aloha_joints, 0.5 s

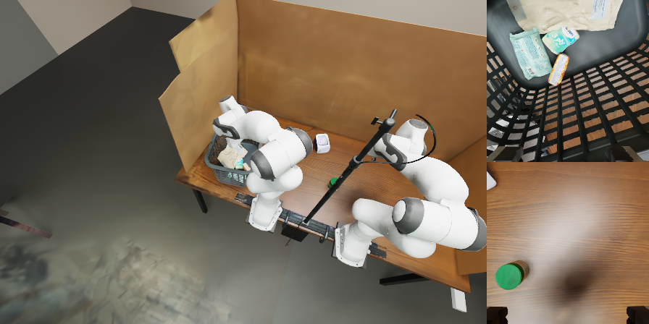R joints 0 -38 1 -158 -1 120 45, 331 -250 343, 0 -3 -100, 2 -100 3, 78. L joints 34 -26 19 -151 -3 104 21, 205 474 314, -9 -41 -91, 96 -27 2, 54. Camera -515 193 1300, 50 20 -84, 37 -93 0
[0.593, -0.458, 0.333, -2.635, -0.050, 1.816, 0.372, 0.69, 0.002, -0.661, 0.012, -2.765, -0.020, 2.102, 0.785, 1.00]

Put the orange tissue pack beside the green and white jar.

[0.593, -0.267, 0.382, -2.685, -0.064, 2.040, 0.474, 0.70, 0.002, -0.661, 0.012, -2.765, -0.020, 2.102, 0.785, 1.00]
